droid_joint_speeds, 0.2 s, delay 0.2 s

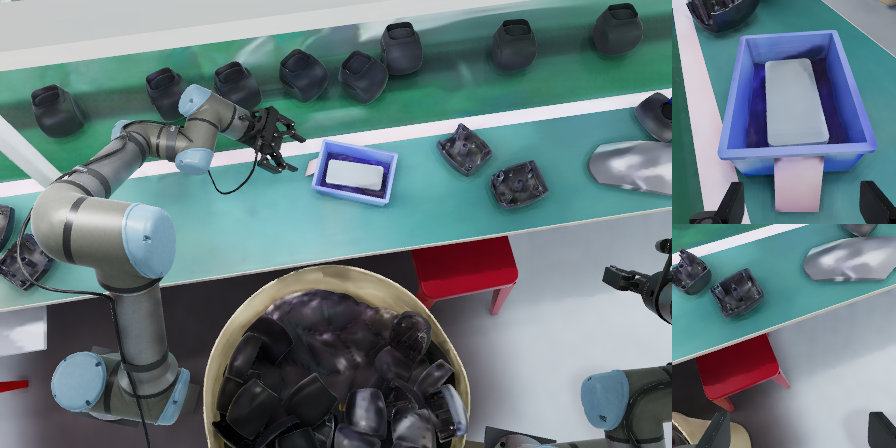R joints -73 -55 -112 -78 83 15, 375 -536 416, 46 0 -89, 0 -100 0, 87. L joints -88 -124 -99 -49 41 96, 632 163 88, 0 -76 -65, -100 4 -4, 77. Camera 27 -50 1485, 30 6 -95, 19 -98 0

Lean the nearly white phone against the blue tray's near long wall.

[0.00, 0.00, 0.00, 0.00, 0.00, 0.00, 0.00, 0.00, 0.01, 0.00, -0.02, 0.00, 0.00, 0.13]
